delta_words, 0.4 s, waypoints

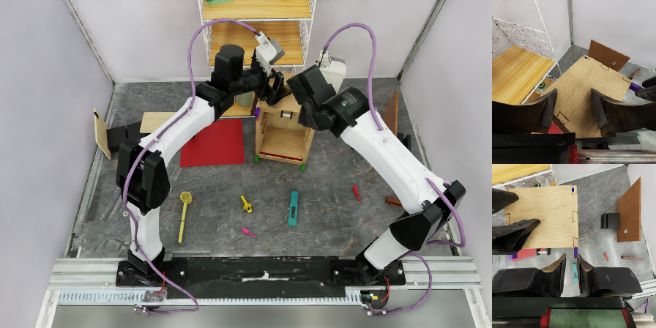R 156 665 524, 15 64 75, 97 4 -23, 23. L 82 666 645, 86 21 47, 48 3 -88, 69. Camera 955, -2 87 50, 100 3 0

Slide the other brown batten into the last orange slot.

R right 6 up 12 near 24 tipnear 2 tipright 2 open 1 L down 15 near 2 tipnear 2 cw 1 tipleft 1 open 1
